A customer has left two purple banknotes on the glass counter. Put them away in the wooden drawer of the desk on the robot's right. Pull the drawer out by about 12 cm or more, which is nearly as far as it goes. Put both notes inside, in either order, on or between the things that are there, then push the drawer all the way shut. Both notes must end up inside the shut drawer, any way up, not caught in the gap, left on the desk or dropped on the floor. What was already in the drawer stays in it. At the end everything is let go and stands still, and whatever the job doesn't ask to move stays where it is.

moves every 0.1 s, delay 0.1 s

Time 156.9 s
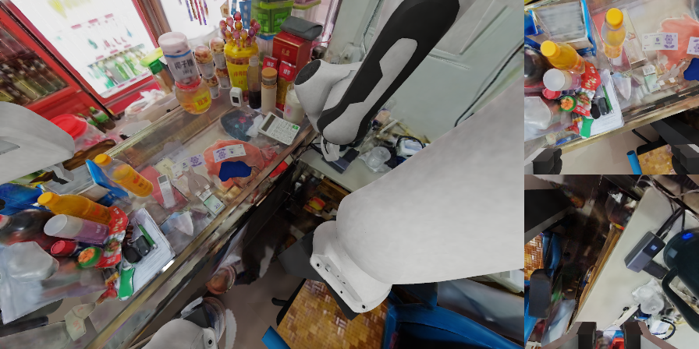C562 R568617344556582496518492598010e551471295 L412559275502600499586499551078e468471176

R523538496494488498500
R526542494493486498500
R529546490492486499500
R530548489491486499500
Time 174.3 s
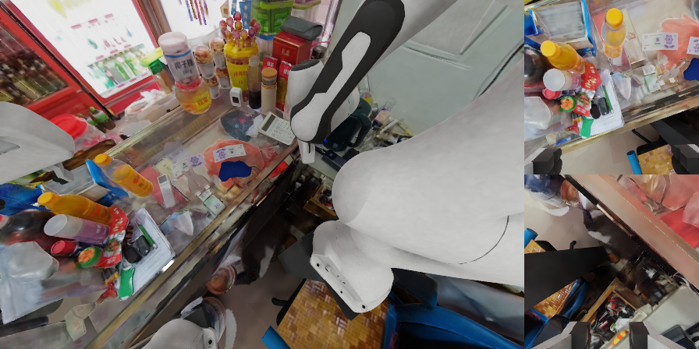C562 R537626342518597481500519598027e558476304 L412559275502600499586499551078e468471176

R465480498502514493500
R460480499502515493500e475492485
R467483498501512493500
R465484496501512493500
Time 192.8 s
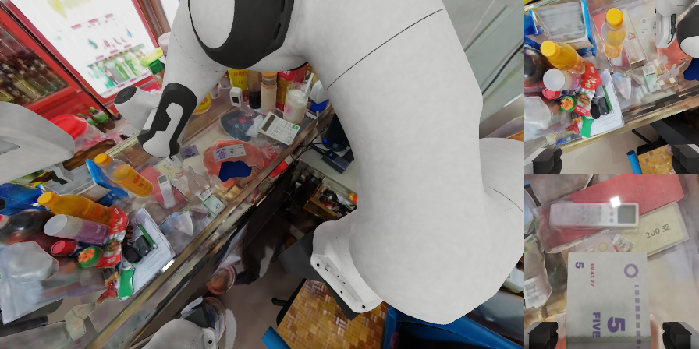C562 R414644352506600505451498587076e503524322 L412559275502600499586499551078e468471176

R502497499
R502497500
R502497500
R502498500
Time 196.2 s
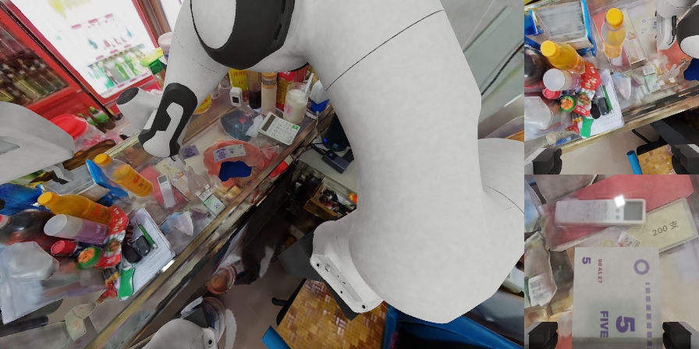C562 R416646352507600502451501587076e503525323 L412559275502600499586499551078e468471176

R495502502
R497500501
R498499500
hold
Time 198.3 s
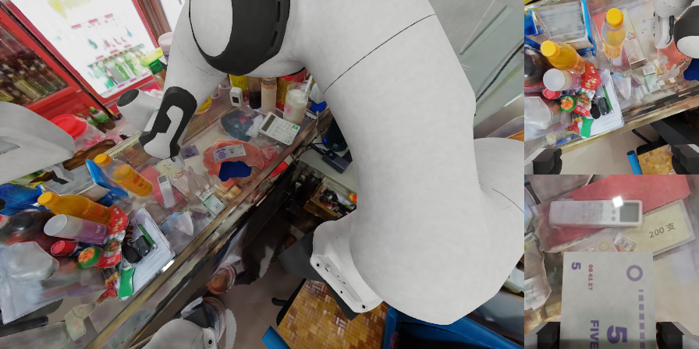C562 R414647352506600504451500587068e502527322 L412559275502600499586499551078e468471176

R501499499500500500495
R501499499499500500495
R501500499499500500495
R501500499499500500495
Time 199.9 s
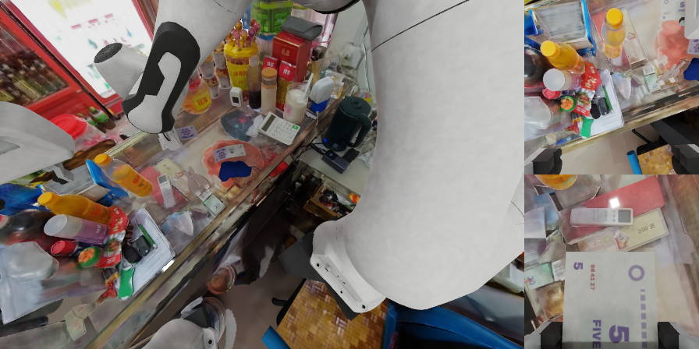C562 R422619353505600506451497587062e514504320 L412559275502600499586499551078e468471176

R502499494497500499500
R500498495497500499500
R499497497497500500500
R499497498
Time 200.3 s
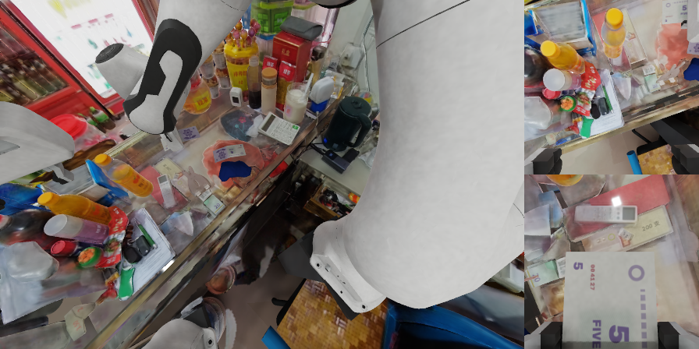C562 R424619352506600505451498587062e515503319 L412559275502600499586499551078e468471176

R499497499
hold
hold
hold
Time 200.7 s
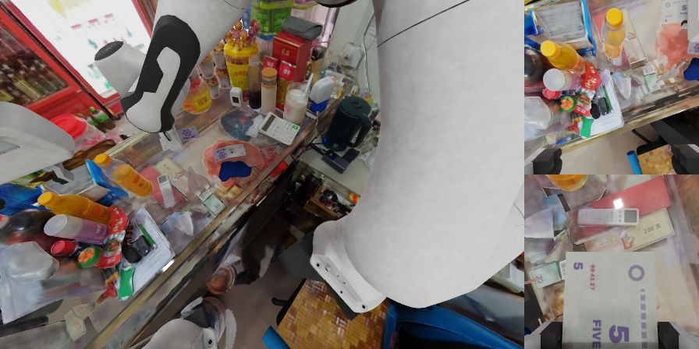C562 R424618352505600504451500587062e515502319 L412559275502600499586499551078e468471176

hold
hold
R511500501
R522500500499499499500
R537500499
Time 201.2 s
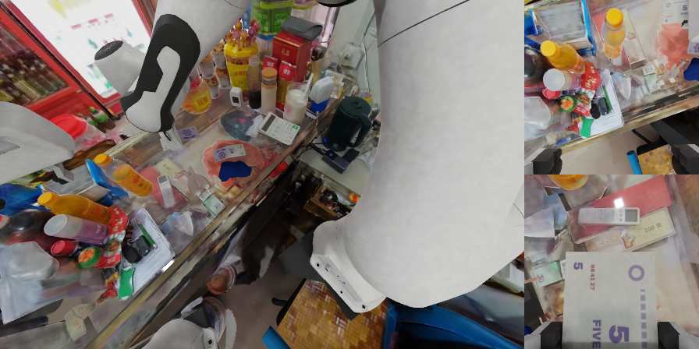C562 R425618352506600503451500587062e516502319 L412559275502600499586499551078e468471176

R547499497499498499500
R550498495499497499500
R551497494500497501500
R550496493500497501500
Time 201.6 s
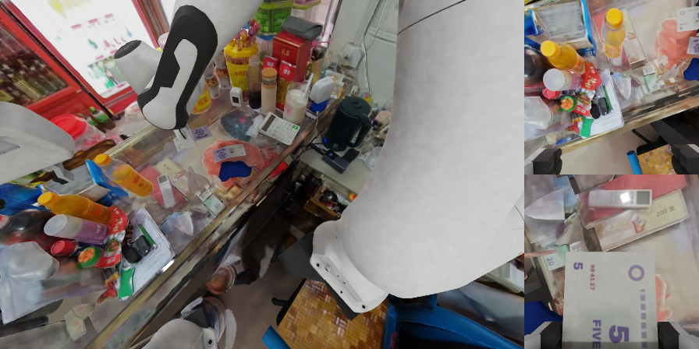C562 R437619352510600501449504586062e522498320 L412559275502600499586499551078e468471176

R551496492500497502500
R539496493500497502500
R539496493500497502500
R540496493500497502500
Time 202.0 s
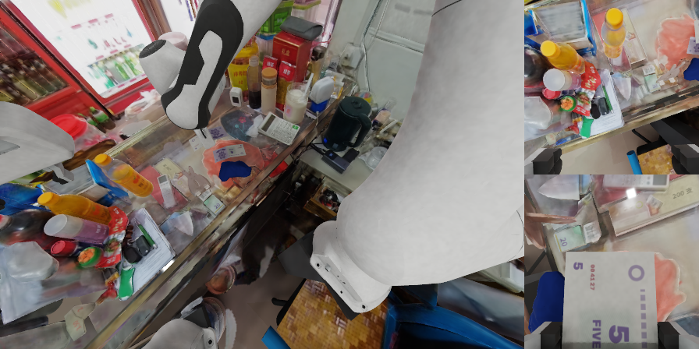C562 R451618352512599500447506585062e529492318 L412559275502600499586499551078e468471176

R544496493500497502500
R535496494501498503500
R537496494501498503500
R538496494501498503500
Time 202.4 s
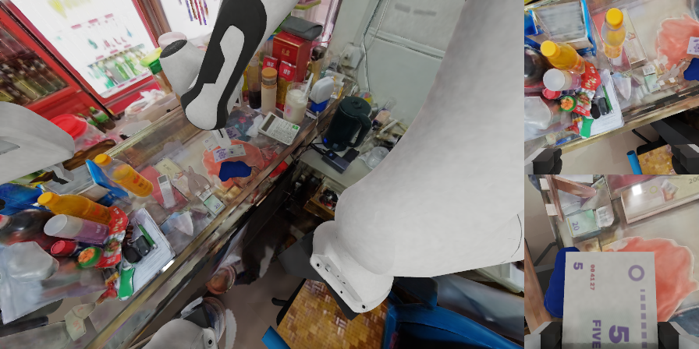C562 R463618351513599499445508583062e535487315 L412559275502600499586499551078e468471176

R543496493500497502500
R534496495501498503500
R536495495501498503500
R537495495501497503500
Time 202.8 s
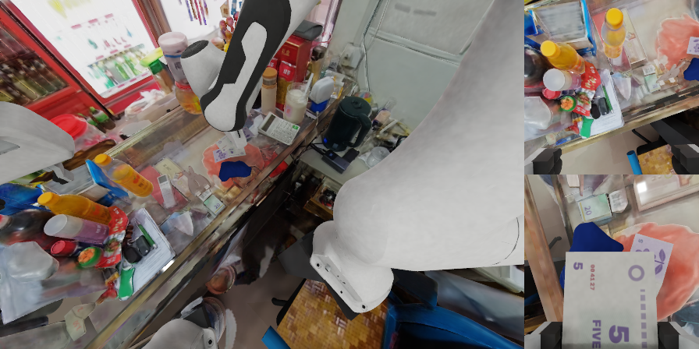C562 R475618350514599498444509582062e540483312 L412559275502600499586499551078e468471176

R542495494500497502500
R533495495501498503500
R535495495501498503500
R536495495501497503500
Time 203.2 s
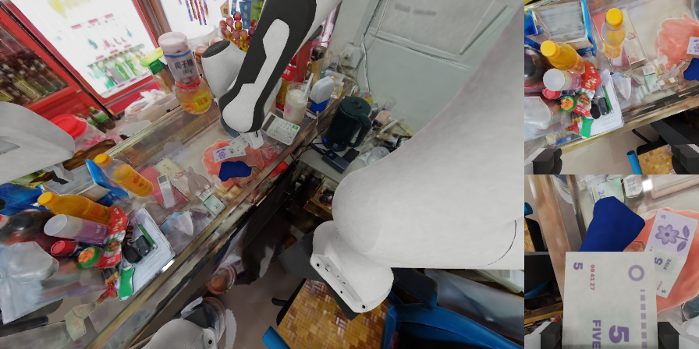C562 R488618350515599497442511581062e544480309 L412559275502600499586499551078e468471176

R541495494501497502500
R532495496501498502500e506487479
R533497495502498503500
R535499495502497503500
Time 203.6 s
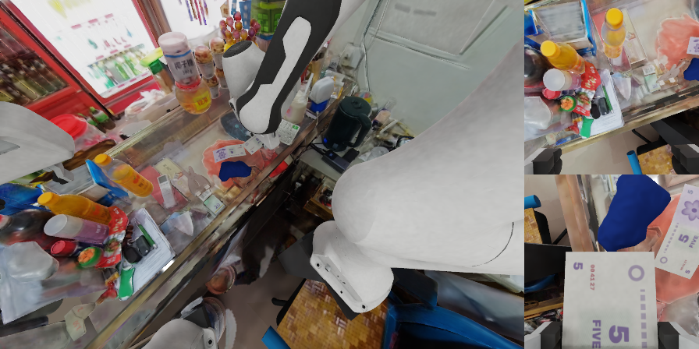C562 R499618348516599496440513579062e548477305 L412559275502600499586499551078e468471176

R542500495502496502500
R535500497502497502500
R535502496502497502500
R536504496502497502500
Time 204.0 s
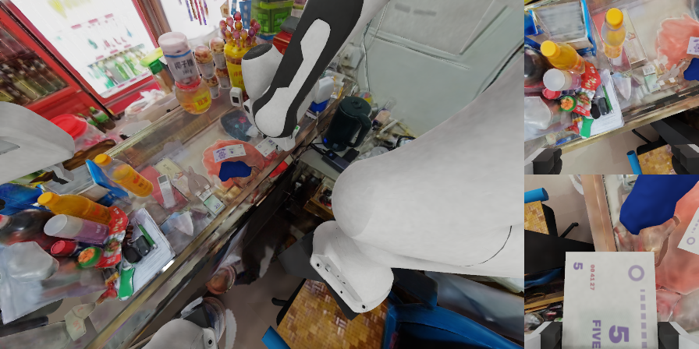C562 R511618347517598494439515578062e550475302 L412559275502600499586499551078e468471176

R541507495502496502500
R533506496502496502500
R533508495502496503500
R534510494502495503500
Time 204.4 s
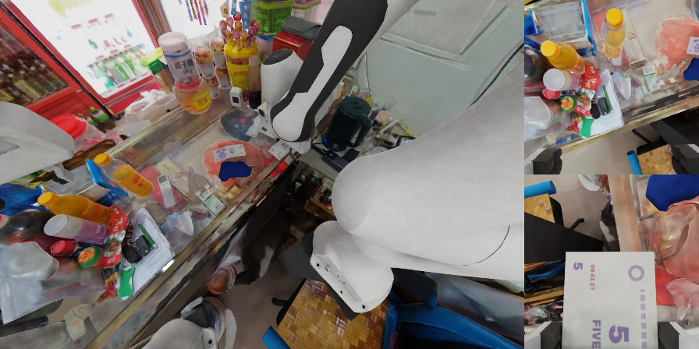C562 R523621345518598493438517576062e553474300 L412559275502600499586499551078e468471176

R538513493502495502500
R530510494502496503500
R529514493501496503500
R528518491501496503500
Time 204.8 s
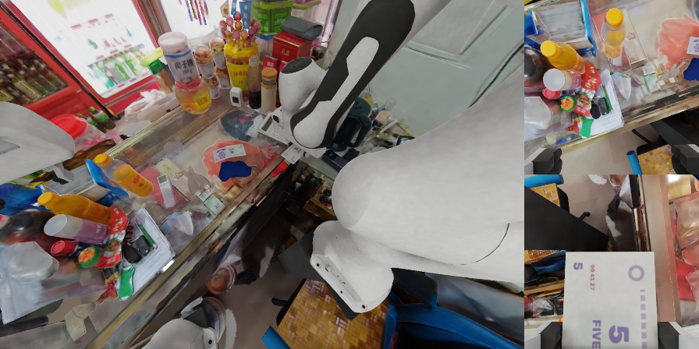C562 R534624342519598493436518574062e556474301 L412559275502600499586499551078e468471176

R532522490500496503500
R523520491500498504500
R522524490500499504500
R522527489500498504500
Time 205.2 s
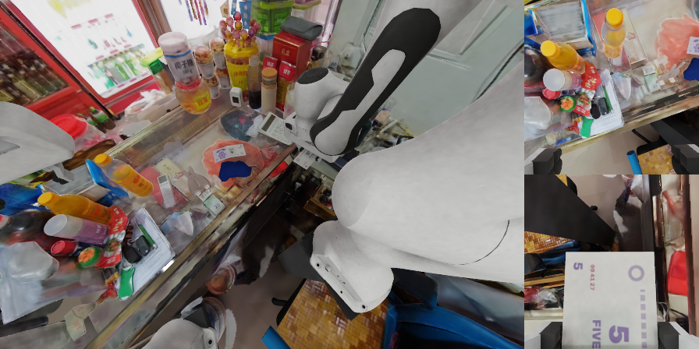C562 R545628339521597493432520571062e560476304 L412559275502600499586499551078e468471176

R526531487500498504500
R519527491500499504500
R518530492499500504500
R519533492499499503500
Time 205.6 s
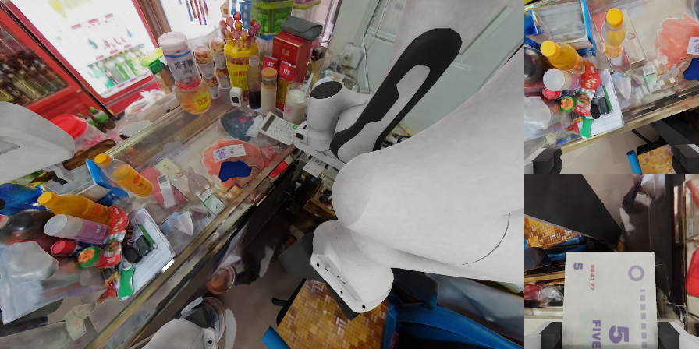C562 R554634335522597492430521568062e565480309 L412559275502600499586499551078e468471176

R523537490499498503500
R517532491500499504500
R517535490499500504500
R517538488499499504500
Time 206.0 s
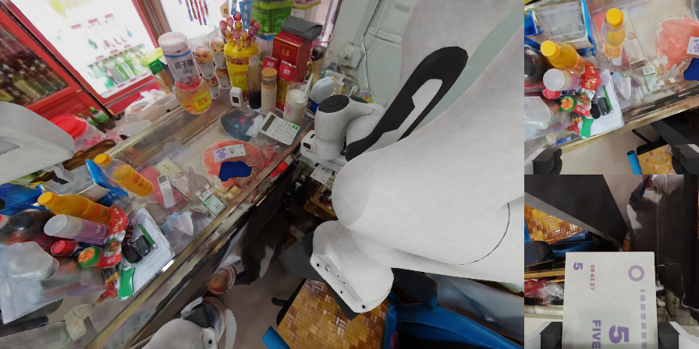C562 R562641331523597491429523566062e569486315 L412559275502600499586499551078e468471176

R521541486498499504500
R516536488498500504500
R517538487498500504500e518539528
R518540485498499503500
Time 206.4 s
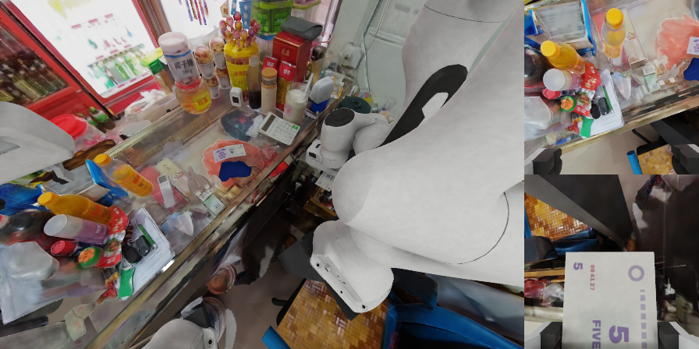C562 R569649327523597490427524564062e574493321 L412559275502600499586499551078e468471176

R521544483498499503500
R516538485498499503500
R519540484498499503500
R522541483498499502500
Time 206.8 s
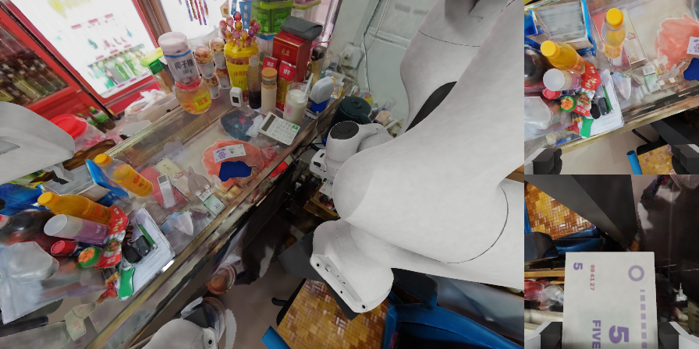C562 R574658323523597489425525562062e580502326 L412559275502600499586499551078e468471176

R525544481498499501500
R520538484
R520540482498499501500
R521542482498498501500
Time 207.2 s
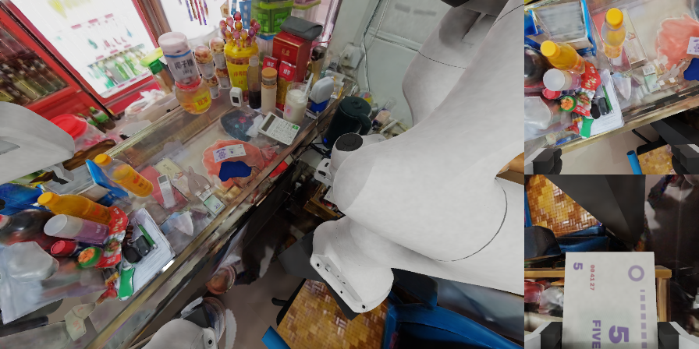C562 R581666319523596487424526560062e587511328 L412559275502600499586499551078e468471176

R524545480498498501500
R519538483
R520541484498500504500
R521544487498500505500
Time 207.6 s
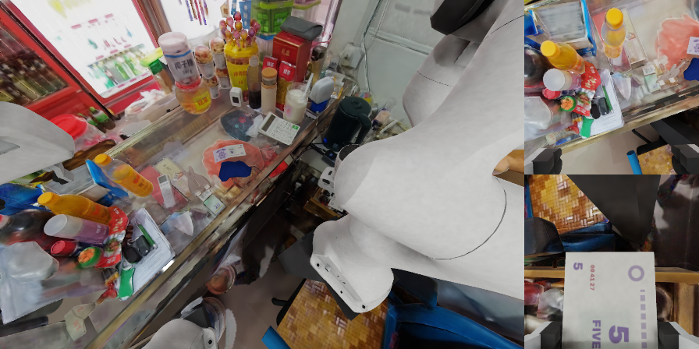C562 R587675315524596486423527558062e594520329 L412559275502600499586499551078e468471176

R522545488499499506500
R523547493499499509500
R523549497499500512500
R518540499499500511500
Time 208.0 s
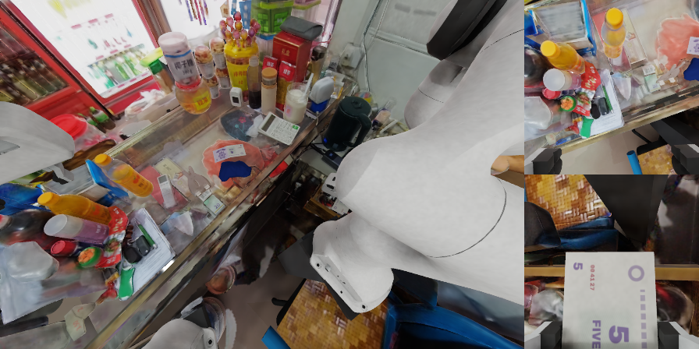C562 R594685314522597486423526558062e600530328 L412559275502600499586499551078e468471176

R520535508501499508500
R520530516503497506500
R519530521505496504500
R522532526506496502500
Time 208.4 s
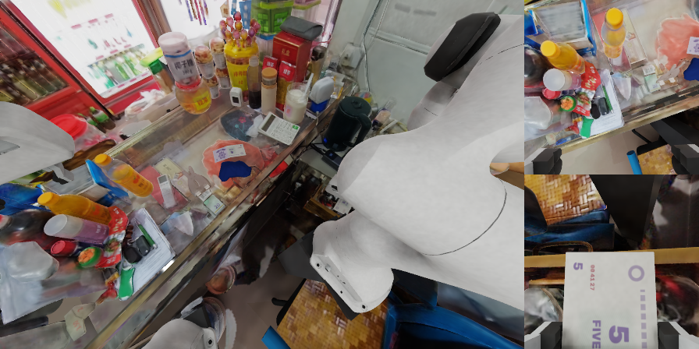C562 R600693317517598487423521560062e605539326 L412559275502600499586499551078e468471176

R518538522508496501500
R507543510507496502500
R499539498505497502500
R496539493504498502500
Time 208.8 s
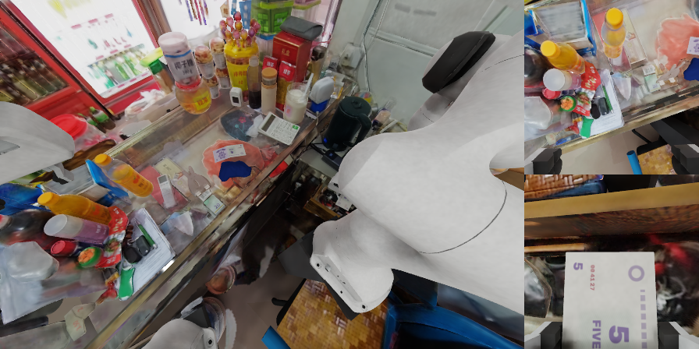C562 R606701325519598495421518559062e608545324 L412559275502600499586499551078e468471176

R495536493504499501500
R495533496504499501500
R496530497504499501500
R496523496503500501500
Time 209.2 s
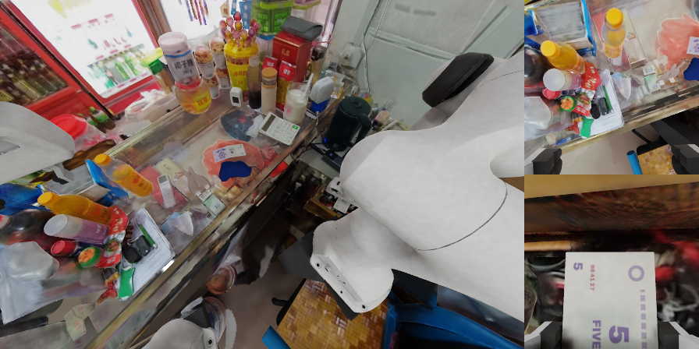C562 R606708324519598498420517558062e612552321 L412559275502600499586499551078e468471176

R496521496
R496519495503500501500e507519489
R496519495503499501500e508519488
R495519495503499501500
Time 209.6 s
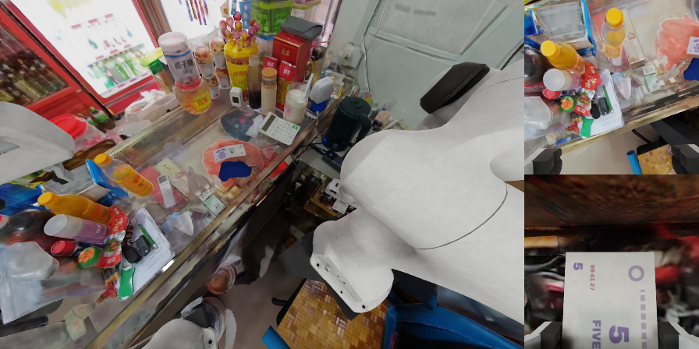C562 R606712325520598500420516558062e613556319 L412559275502600499586499551078e468471176

R495519493
R495518494
R495515494
R495513495e504513492
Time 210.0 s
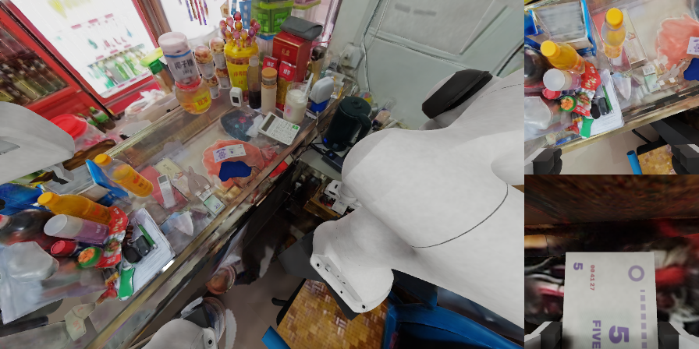C562 R607715324520598502421516559062e614559317 L412559275502600499586499551078e468471176

R495510495e505511492
R495509494
R495509493
R495509493
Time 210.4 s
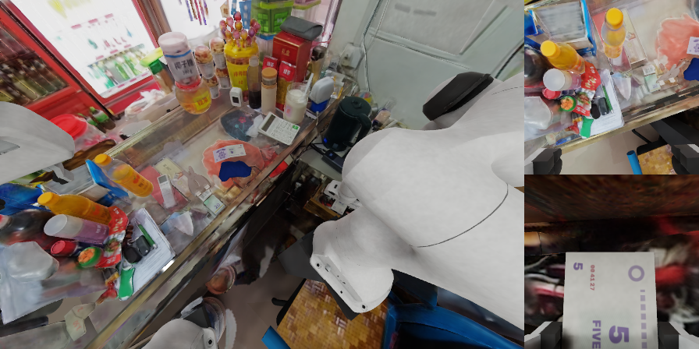C562 R606716325520598502421515560062e615560316 L412559275502600499586499551078e468471176

R495508494
R496506497
R498503499
hold
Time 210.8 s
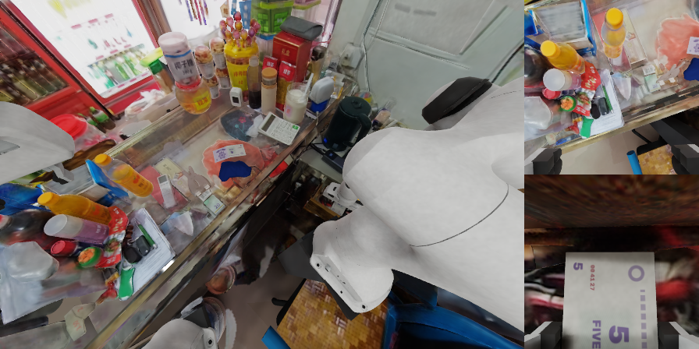C562 R605718323519598502420514558062e616562315 L412559275502600499586499551078e468471176

R501499501
R501498501
R501498500
hold
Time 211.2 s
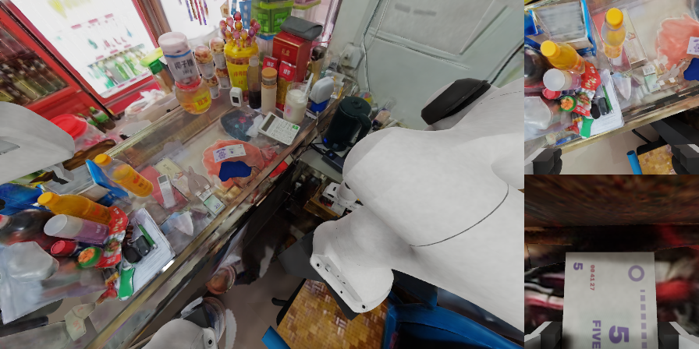C562 R605718323519598503420514558062e616562315 L412559275502600499586499551078e468471176

hold
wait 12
R499499499500500500515
R500500499500500500515
R500500500500500500510
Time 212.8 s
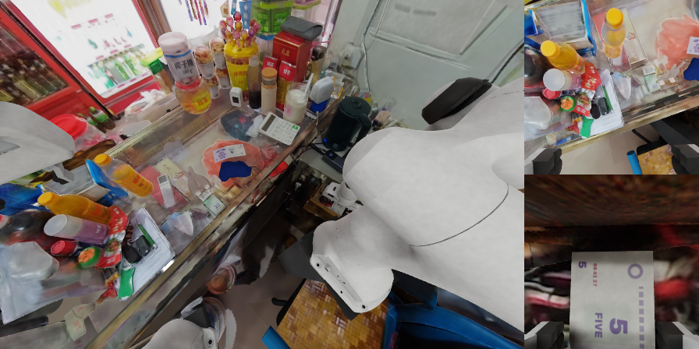C562 R605718323519598503420514558073e616562315 L412559275502600499586499551078e468471176

hold
hold
hold
R499489499
R497478498
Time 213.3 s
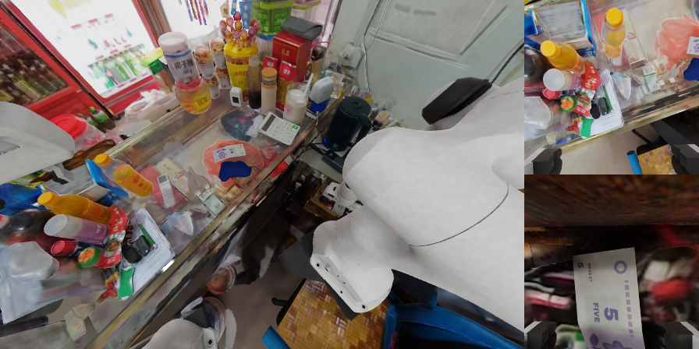C562 R605718323519598503420514558078e616561315 L412559275502600499586499551078e468471176

R496462496
R495449496
R492439497
R489434498502503499500e504434496
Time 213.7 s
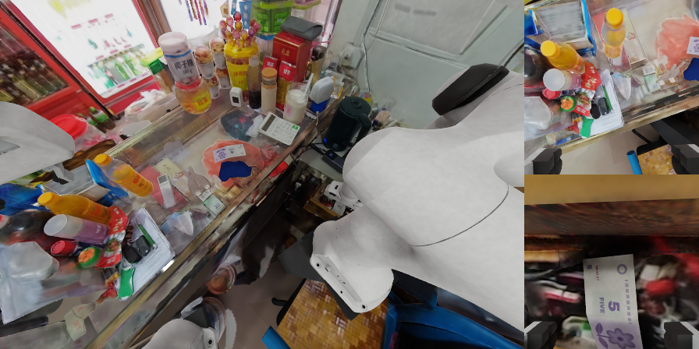C562 R604709322518598502419513557078e616553315 L412559275502600499586499551078e468471176

R479431503502504499500e498432498
R471431508502506499500
R462432512501508499500
R457433515501509498500
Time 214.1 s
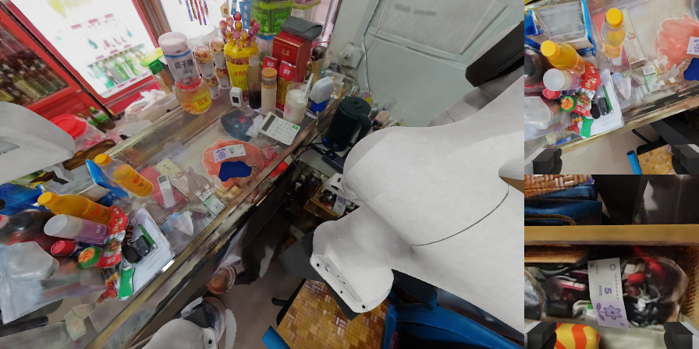C562 R598691323516599503419511558078e616536315 L412559275502600499586499551078e468471176

R455433517500509498500
R455434518500509497500
R455434519500509497500
R456434519501509497500
